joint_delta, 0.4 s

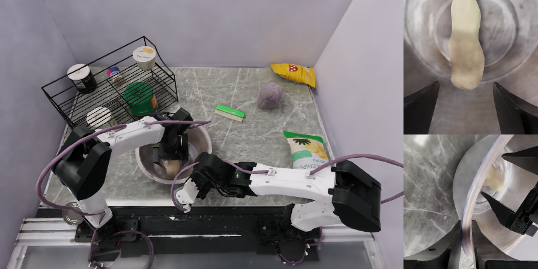R joints 66 81 44 -13 -2 -71, 169 12 101, 24 61 -76, 59 53 61, 15. L joints -41 102 68 -51 -6 -43, 232 98 57, 14 2 -99, 4 -100 -1, 74. Camera -123 8 861, 51 -2 -86, -1 -100 2

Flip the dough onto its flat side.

R500500500500500500492 L505536472563509510490
